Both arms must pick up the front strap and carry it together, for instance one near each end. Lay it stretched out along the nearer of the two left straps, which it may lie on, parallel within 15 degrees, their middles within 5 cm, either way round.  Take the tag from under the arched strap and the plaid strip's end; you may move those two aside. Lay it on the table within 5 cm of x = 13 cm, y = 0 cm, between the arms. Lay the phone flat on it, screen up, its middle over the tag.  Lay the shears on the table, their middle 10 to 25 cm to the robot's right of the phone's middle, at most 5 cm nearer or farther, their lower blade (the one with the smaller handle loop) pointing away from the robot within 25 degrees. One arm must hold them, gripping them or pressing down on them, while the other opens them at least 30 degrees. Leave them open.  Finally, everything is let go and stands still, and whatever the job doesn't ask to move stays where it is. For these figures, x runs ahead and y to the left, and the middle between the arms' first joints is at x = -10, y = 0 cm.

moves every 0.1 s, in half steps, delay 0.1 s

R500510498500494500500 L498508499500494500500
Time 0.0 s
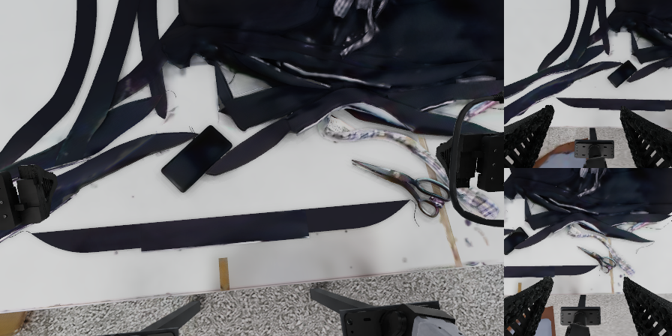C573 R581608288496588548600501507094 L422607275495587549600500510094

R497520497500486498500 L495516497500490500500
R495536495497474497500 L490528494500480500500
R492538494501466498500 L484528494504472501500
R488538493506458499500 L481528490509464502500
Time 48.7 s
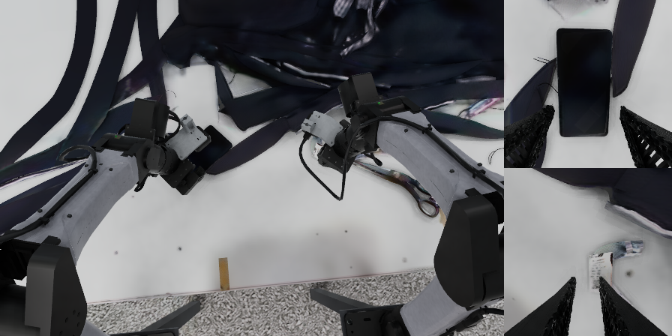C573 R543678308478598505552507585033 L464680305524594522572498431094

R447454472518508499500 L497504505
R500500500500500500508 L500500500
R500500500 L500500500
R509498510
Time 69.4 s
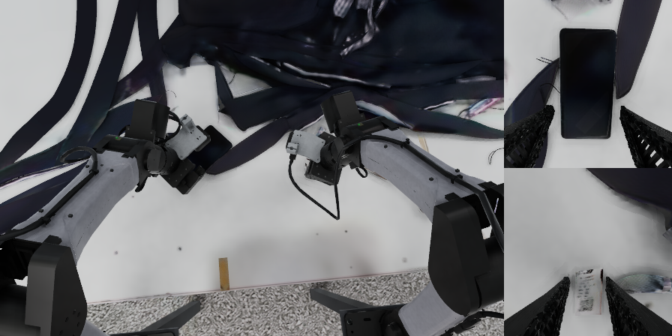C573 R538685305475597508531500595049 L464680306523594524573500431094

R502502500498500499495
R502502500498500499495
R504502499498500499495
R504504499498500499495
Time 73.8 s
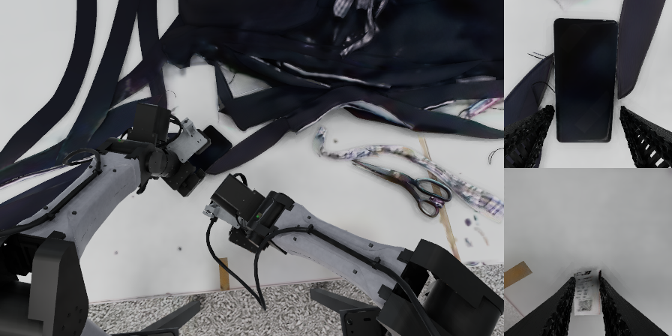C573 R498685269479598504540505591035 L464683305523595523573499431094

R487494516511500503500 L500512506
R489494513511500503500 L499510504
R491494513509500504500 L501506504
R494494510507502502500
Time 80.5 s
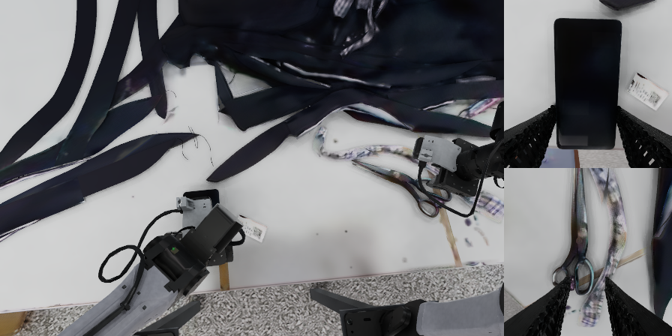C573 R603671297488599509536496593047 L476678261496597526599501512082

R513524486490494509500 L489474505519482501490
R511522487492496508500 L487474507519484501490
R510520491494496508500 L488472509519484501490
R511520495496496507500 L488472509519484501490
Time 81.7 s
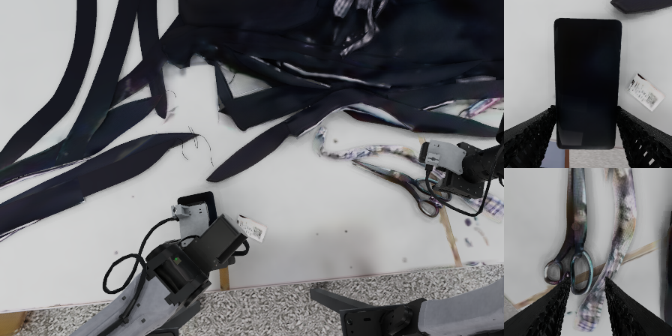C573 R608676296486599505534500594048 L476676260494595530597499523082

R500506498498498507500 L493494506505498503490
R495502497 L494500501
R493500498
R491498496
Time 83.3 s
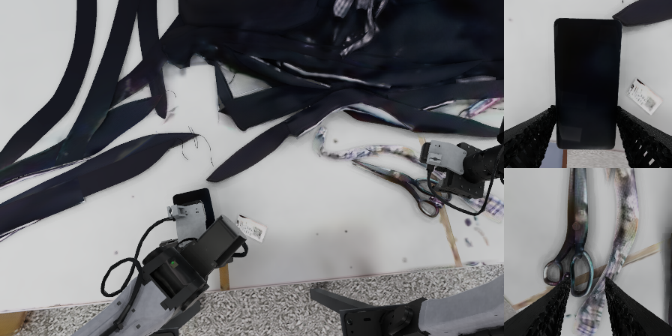C573 R608677296483598504533502594048 L474675260492594532597500524082

hold
R501510506501498498474 L519502501
R499518511501494498474 L533504502
R501518510501494498486 L559506506
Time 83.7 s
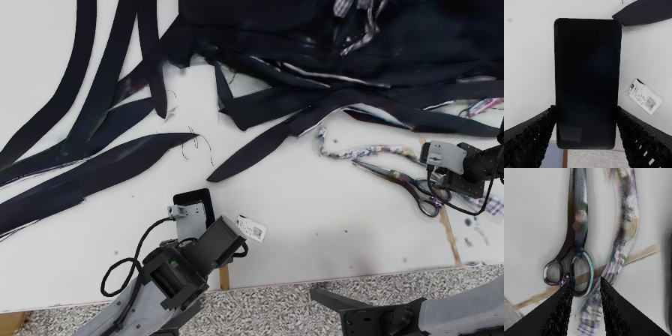C573 R608677296483598504533502594029 L475675260492594532597500523082

R502516510503496497500 L581510510
R503508512505496495500 L595510515500494500490
R503506512505496495500 L593512516502490500490
R502506510505496495500 L566508514504488499490
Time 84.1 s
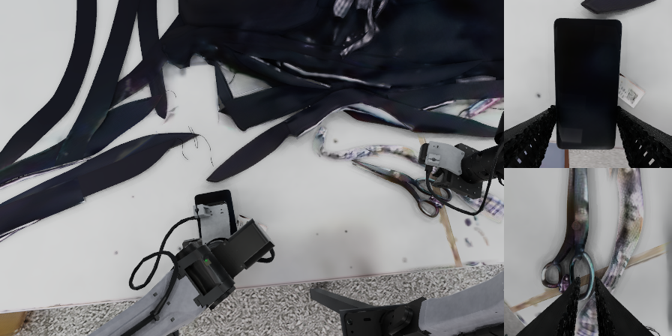C573 R608679296482598503533503594022 L487676260494595531598500519082

R502506510505496495500 L552510511502488501490
R504506507 L544512511503488503490
R502504501 L547514513503490503490
R501504496 L540520510503492503490
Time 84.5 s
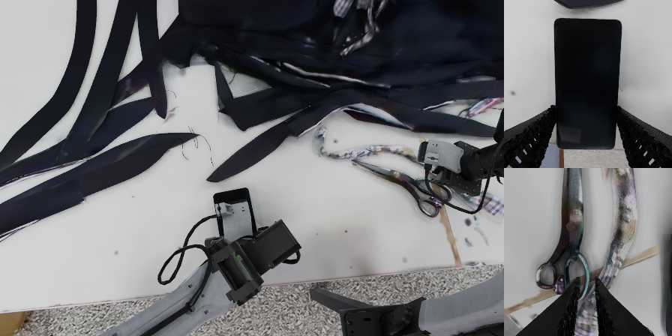C573 R608679298484599505532500595022 L497677261495595532598498520082

R500504494 L527524510503492503490
R500502494 L521524509503492505490
L519520510503492503490
L518518512504492501490
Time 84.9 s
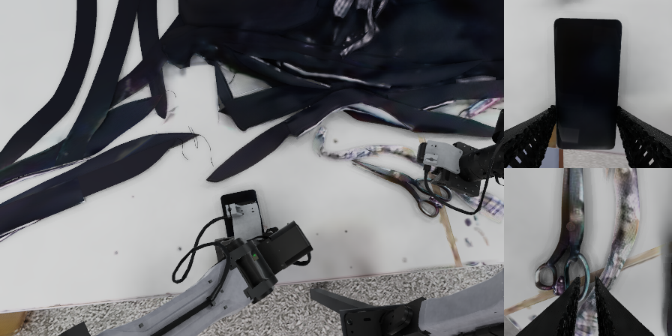C573 R608679297484599505531500595022 L500680261493595531598500521082

L514520513504492501490
L511524512504494501490
L511528512504494501490
L511528512504494501490
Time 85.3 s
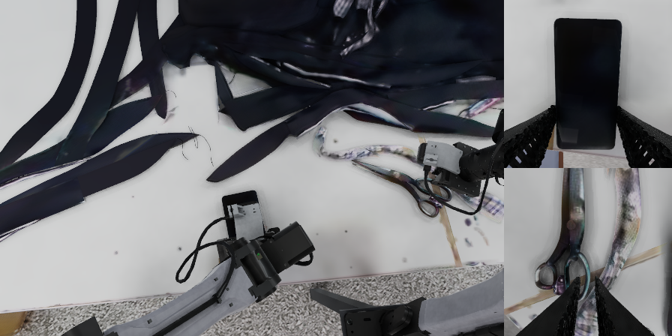C573 R608680297484599504531501595022 L501681261493595530598501521082

L509524510504494501490
L504522509505494503490
L504520507505494503490
L502520508503494503490
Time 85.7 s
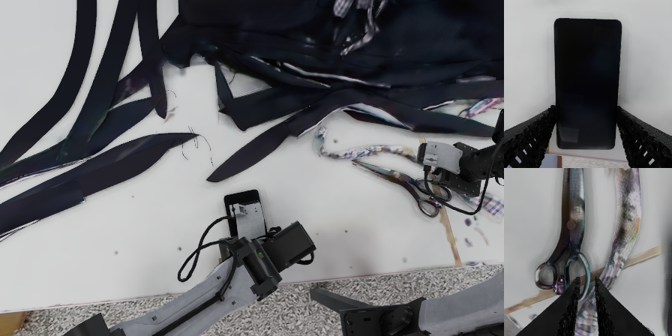C573 R608680297484599504531501595022 L501682262494595531598500521082

L501520506503494503490
L501520506503494503490
L503514503503496503490
L503506503
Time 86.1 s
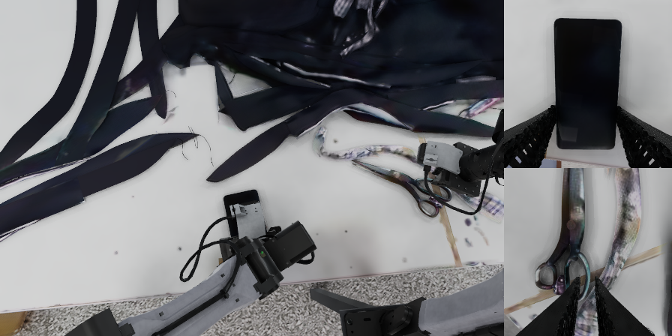C573 R608680297484599504531501595022 L501684262492595531597501523082

L503502503
hold
hold
hold
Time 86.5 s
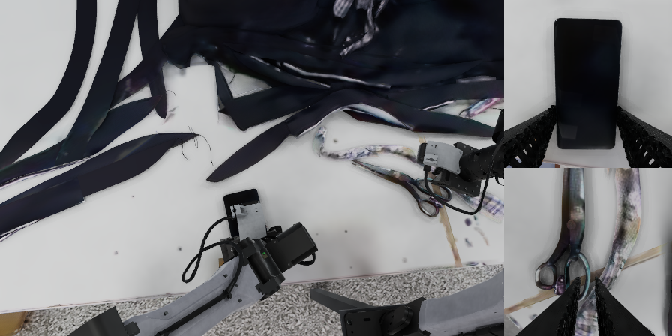C573 R608680297484599504531501595022 L502684262491594533597501524082

hold
R498506500499500502500 L500500500498500500514
R496514501 L500498498498500499513
R496520501 L500482498498500499512
R496526501 L500468498
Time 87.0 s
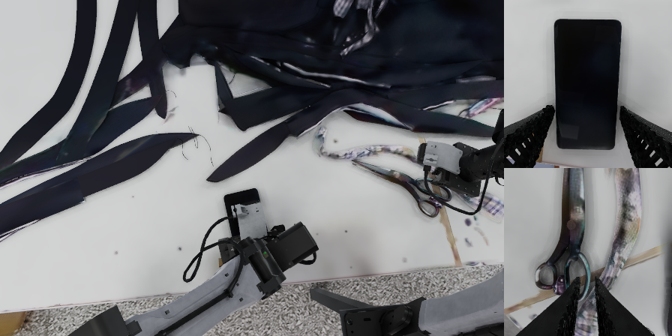C573 R608680297484599504531501595022 L502684263491594533597501524093

R497526505 L500466498
R500524506 L492462494
R500524508 L487462491
R501522506 L487458489
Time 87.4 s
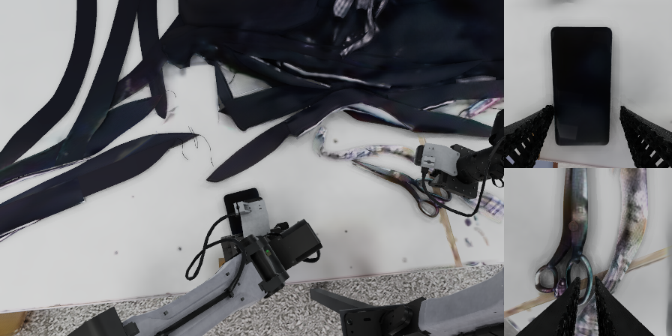C573 R607681297484599504531501595022 L504682264492594534597499524093

R500524506 L487458489
R499524504 L487456489
R499526504 L487454489
R499526502 L487454489
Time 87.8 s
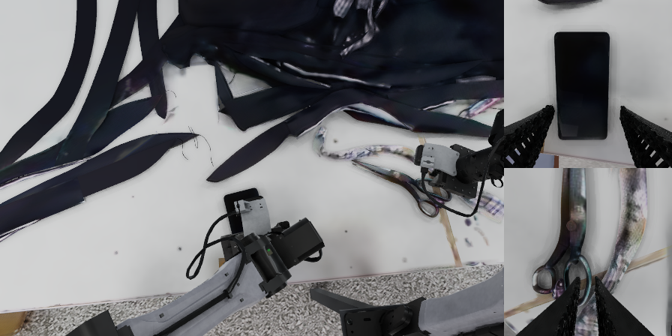C573 R608682297485599505531500595022 L504679264492594533597500524093

R499524502 L487460489
R499522502 L487466489
R499520504 L484472487
R499520504 L487474489
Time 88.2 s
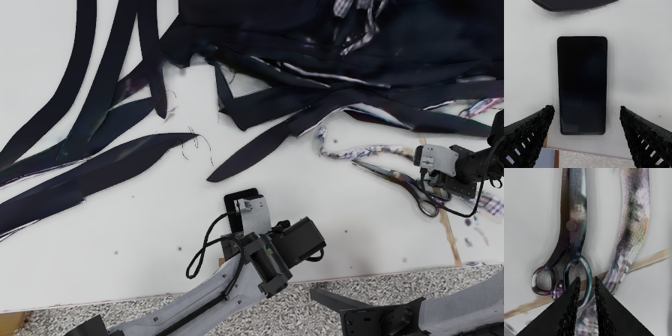C573 R608682297485599505531500595022 L504677264492594533597500524094

R499516504 L487474489
R499508504 L489474488
R499502504 L491478490
L494490491
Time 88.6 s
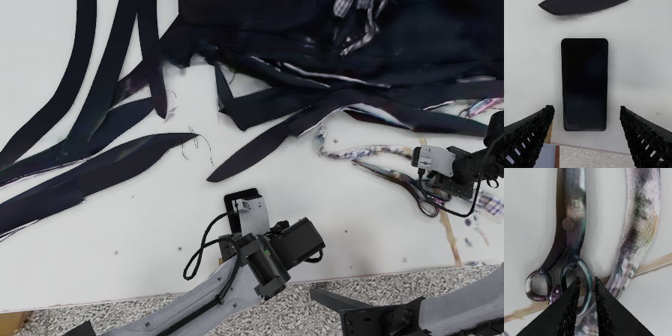C573 R608685297484599503531502595022 L503675264492594534597500524094

L496500493
L499504494
L501504496
L501504498
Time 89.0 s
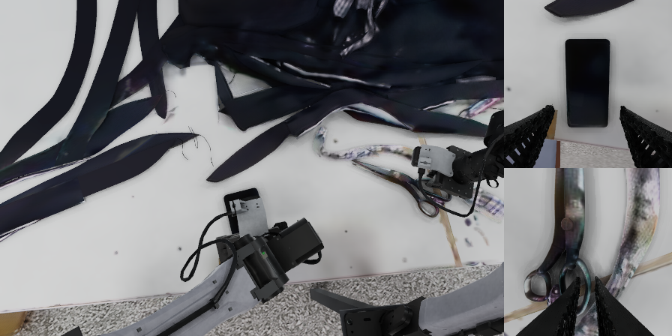C573 R608685297484599504531501595022 L502674263492594533597500524094

hold
hold
hold
hold
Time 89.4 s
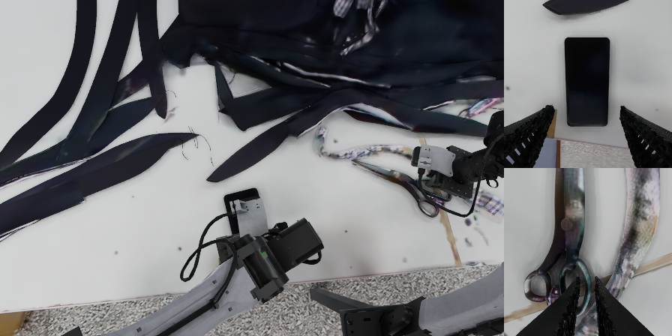C573 R608685297484599504531501595022 L502674262492594532597500524094

hold
hold
hold
hold
hold
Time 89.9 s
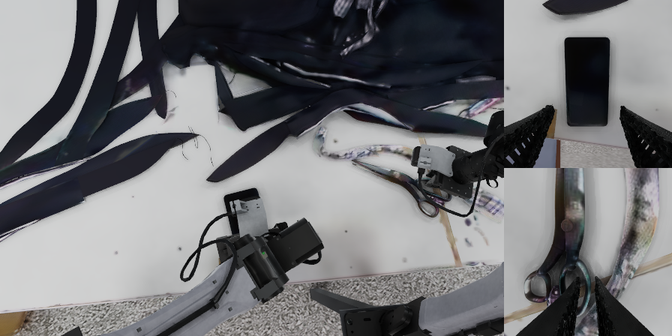C573 R607685297484599504531501595022 L502674262492594532597500524094

hold
hold
R500498500500500502478 L500502500502500500460
R500498500500500502478 L500502500502500500460
R502500500500500502492 L500502502500500500460
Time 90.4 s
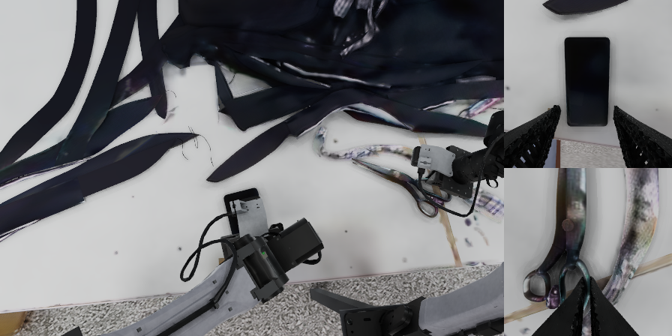C573 R607685297484599504531501595009 L502674262492594532597500524065

R502498500500500500492 L501500504502500500473
R500498500500500500492 L503498503502500500483
R502498500
hold
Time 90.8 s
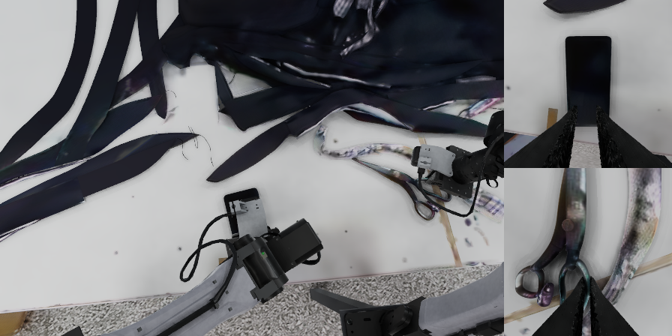C573 R607685297484599504531501595009 L502674262492594532597501524029

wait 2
R498480499 L504500501502506500500
R495462495 L508500500504510499500
R482438486 L512500497507518496500
R470414479 L513500495507526496500
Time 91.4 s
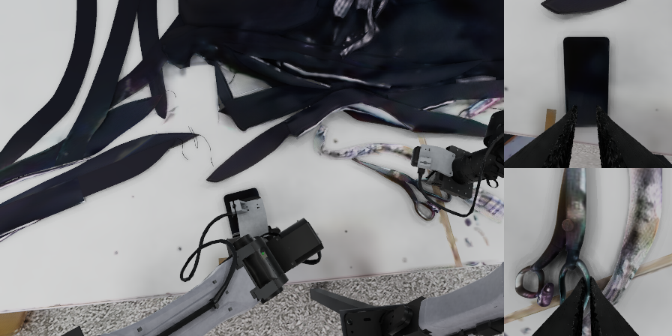C573 R607685297483598503531502595009 L502674262493594533597499523029

R471414483 L513496495508526498500
R462422481506512499492 L522494498511530495500
R459440475504526499492 L526496495513536493500
R445460462502534500492 L527498493513540493500
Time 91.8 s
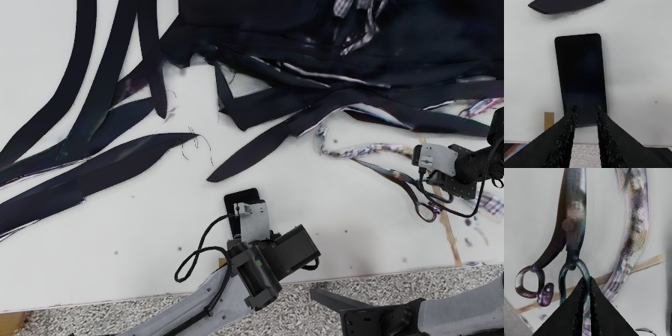C573 R603677295483599504532502595009 L504675261498593536599497512029

R432472453500538500492 L534494495515542492500
R430476454502540500492 L538492496514544490500
R437476464508540498492 L540494496514546490500
R446476473511542495492 L540494494514546488500
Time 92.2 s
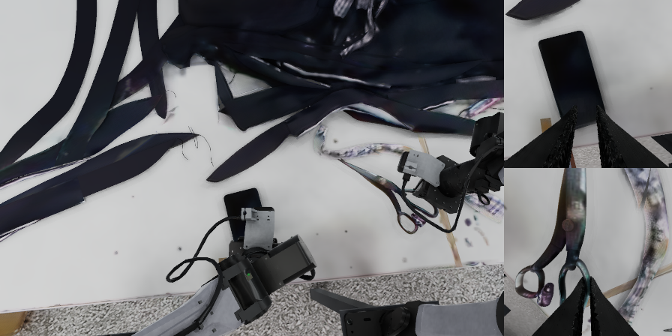C573 R593675287483598502546507589009 L506676260507591540600495494029

R449480478511540495492 L544494493513546486500
R449482480511540495492 L545492491513548486500
R454484481511540495492 L549490490513548486500
R456484480511538495492 L551490489513548484500
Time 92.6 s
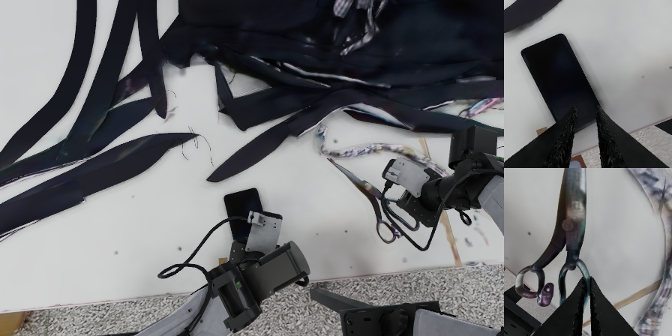C573 R583674280484599504560507580009 L509677259517589542597493475029

R461484483513538493492 L551490489514550484500
R463486485513538493492 L549490490514550484500
R465488486513536493492 L551486489514550484500
R468488488513536493492 L553484491514550482500
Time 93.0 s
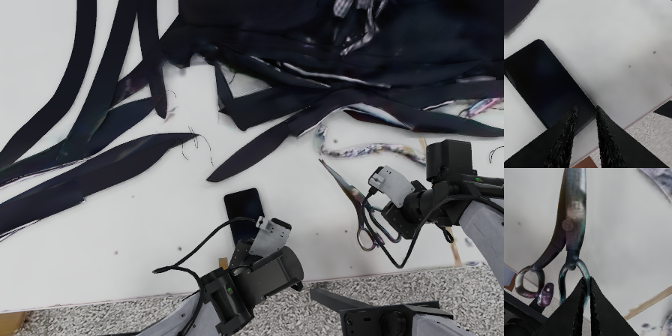C573 R574674275485599505570507571009 L512678258529586542589492456029

R470488489513536493492 L553482491514548482500
R471488491515536492492 L551484491514548482500
R471488493515534492492 L551482491514548482500
R474488494515534494492 L551482491515550480500
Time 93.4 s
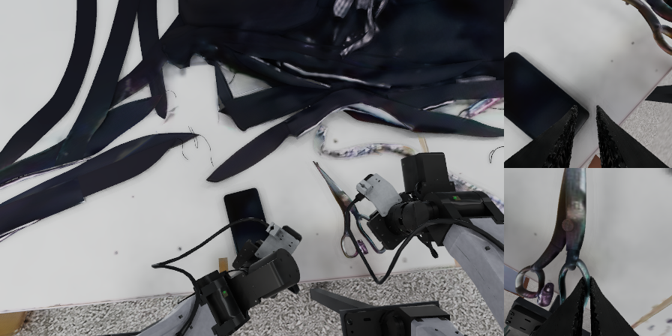C573 R567674270487599506579507562009 L516678256540583538578491438029

R474488496515534494492 L549482491515548480500
R474490496515534494492 L547484492515548480500
R474490496515534494492 L547482492516548481500
R477490498516534496492 L547486492514550482500
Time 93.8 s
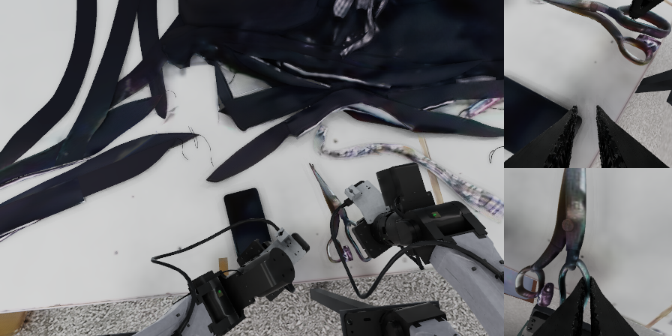C573 R560674266490599507585505552009 L520678254551579534564491424029

R479490499517536496492 L545490491514550482500
R482492501517536496492 L544496487513550484500
R482494503517538496492 L541504483513550486500
R480504503518532497492 L541504481513550486500
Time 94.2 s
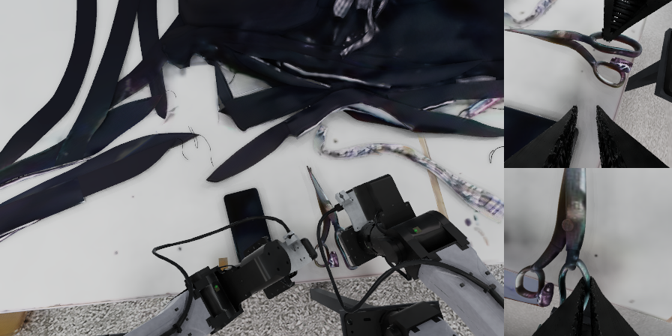C573 R555674261492599507591504542009 L525676254561574527548493412029

R478510504518524497492 L539502484513550484500
R486508510520518499492 L531500486509538487500
R489510523523514500492 L530500486507534488500
R491514531523512500492 L530498486507532488500
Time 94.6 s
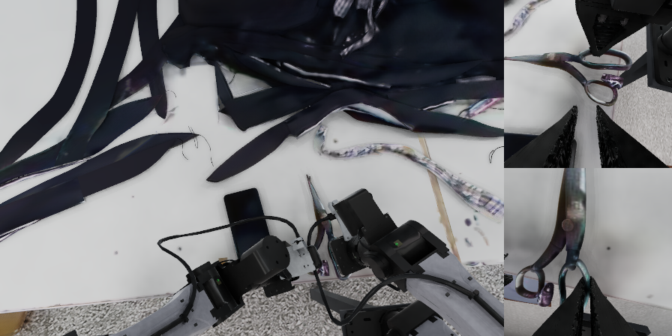C573 R552677256495600505594503535009 L528677252567571519531496405029

R492516533523508500492 L531498490507530488500
R490516534523506500492 L527498493505528488500
R492514533521506501492 L528494495505524486500
R494512533521504501492 L528490497505522486500
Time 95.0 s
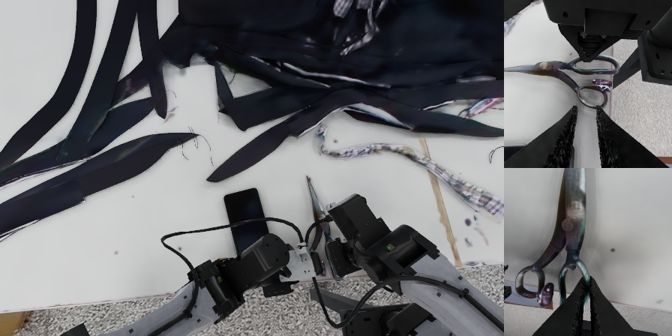C573 R551681256495600506595503532009 L529678251570571514522497402029

R494512533521504501492 L531488498505520486500
R497514528518504499492 L529488499505520486500
R498516523518504497492 L529488501505518486500
R501510520516504498492 L530486503505516486500
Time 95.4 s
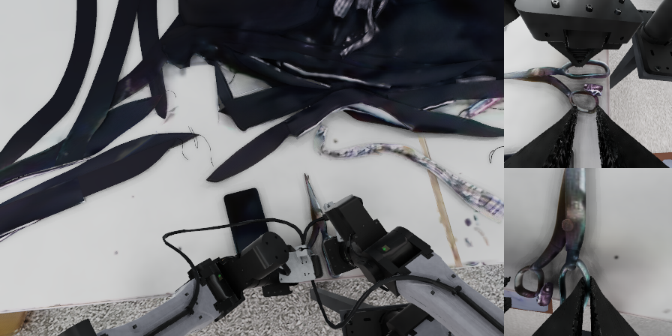C573 R550683258494599509595503532009 L529679250571570510516498401029

R505506519514504497492 L528486503505514488500
R506502517512504497492 L526484504503512489500
R506502517512504497492 L526484506503510489500
R506502515512504497492 L526484506503510489500
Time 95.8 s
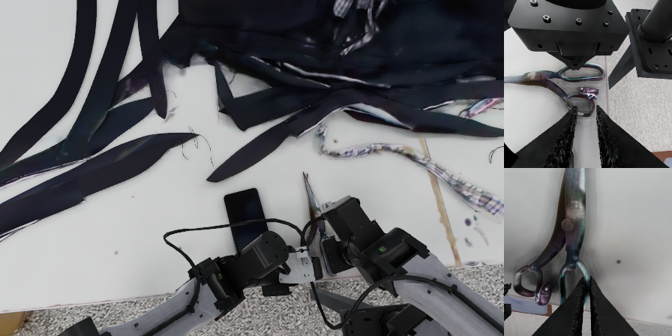C573 R549684258493599511595503532009 L530679249572569509513499401029

R508502515512504497492 L522488505501508489500
R507500513509502496492 L513492503500504494500
R507498511507502496492 L506496500
R506498509508502498492 L504496499
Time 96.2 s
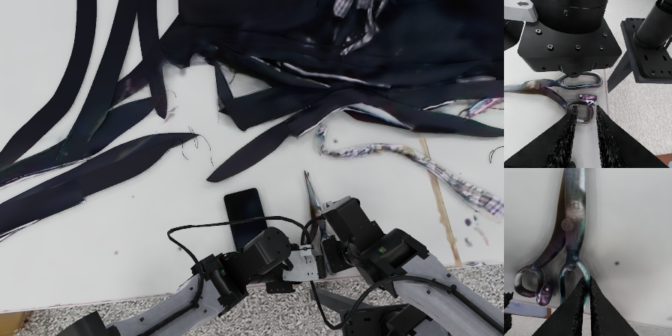C573 R550684259494599513595502531009 L533677250575566507510499401029

R504498507
R501498506
R501498504
R501496506
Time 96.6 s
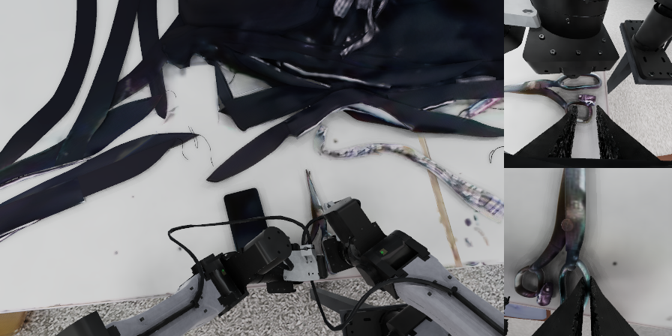C573 R550684259495599514595501530009 L533677250575565507510499400029

R501498506
R501498506
R501498504
R501498504
R499498504
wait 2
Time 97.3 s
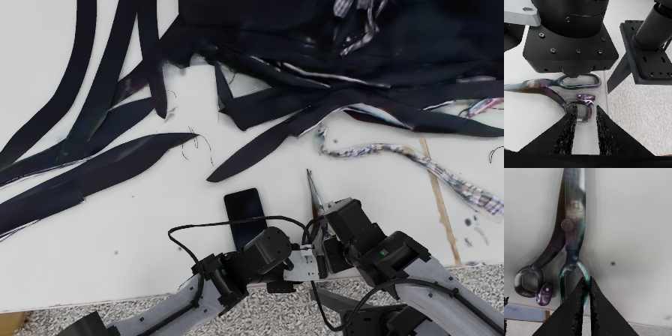C573 R550684260495599515595500530009 L533677250575565507510499400029

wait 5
L501506496
L503512489
L502516491
L502520491
L499524494
L499524494
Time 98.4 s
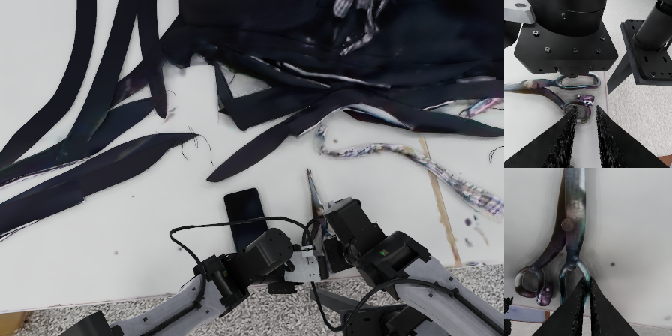C573 R550684260495599516595500530009 L534677250575566507510499401029

L496526493
L496530491
L494528491
L491530490
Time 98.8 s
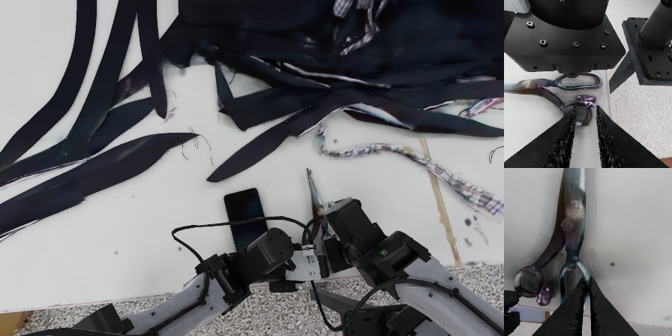C573 R550684260495599516595500530009 L534679251575565508510500401029

L491532488
L491530488
L488526486
L489520488
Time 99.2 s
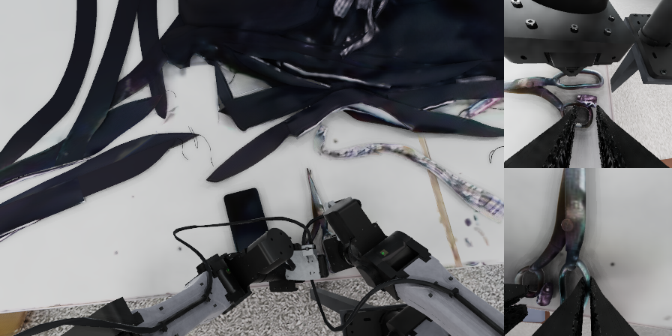C573 R550684260495599516595500530009 L535681251576565508510500401029

L491518488
L489520488
L488520486
L491518488
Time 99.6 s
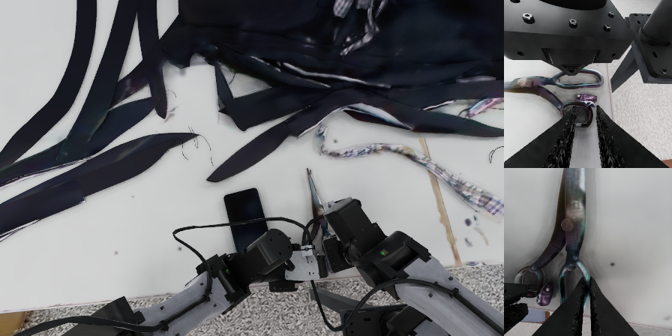C573 R550684260495599516595500530009 L534682250576565508510500401029

L496510493
L497508497
L495506497
L495506497
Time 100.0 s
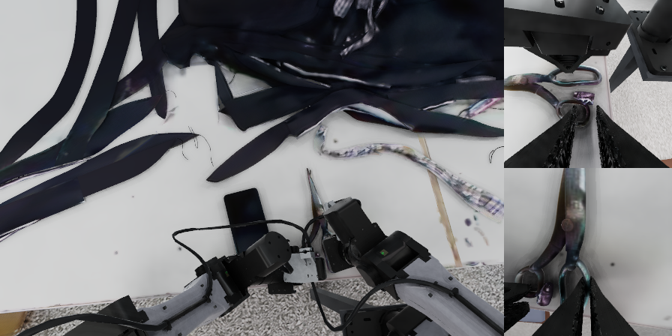C573 R550684260495599516595500530009 L534683250576565508510500401029

L495506497
L495506497
L495506497
L495506497
L495506497
L495506497
L495506497
L495506497
L495506497
L495506497
L495506497
L495506497
L495506497
L495506497
L495506497
L495506497499500502471
L495506497499500502471
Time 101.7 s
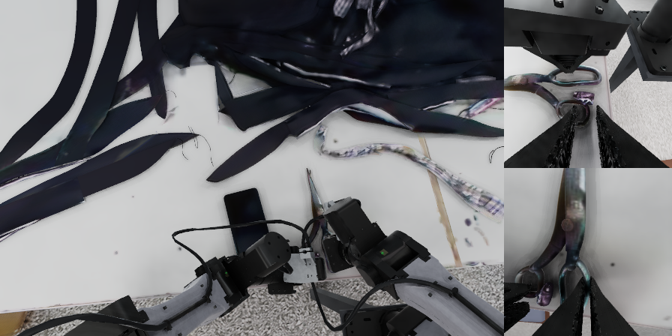C573 R550684260495599516595500530009 L534683250576565508510500401020

L498504499499500502490
L494508500
L494508500
L494508500
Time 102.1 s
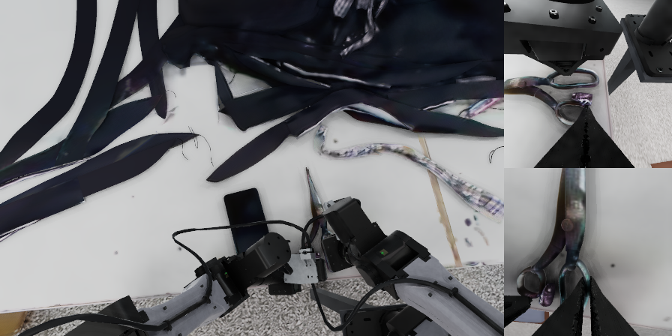C573 R550684260495599516595500531009 L535682249577563507509500400000

L494508500
L494508500
L494508500
L494508500
L494508500
L494508500
L494508500
L494508500
L494508500
L494508500
L494508500
R504500499498494499492 L494510500
R506500500498490499492 L494512500
R510498506498478500492 L494512500
R513498509498468500492 L494512500
R516498513500460500492 L494512500
R517496516500452500492 L494512500
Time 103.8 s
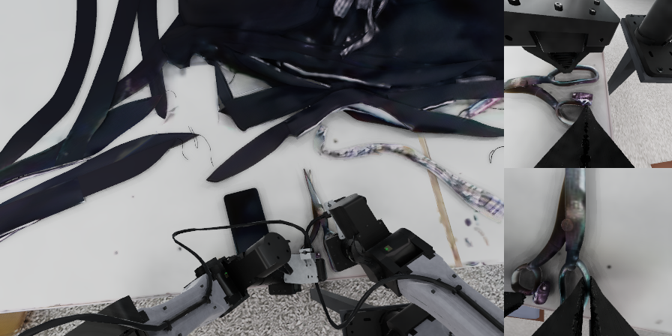C573 R552684261494599515592500538009 L535682249577563507510500400000

R516496521500446500492 L494512500
R514496523500442502492 L494512500
R511496526502440501492 L494512500
R507496527503442503492 L494512500
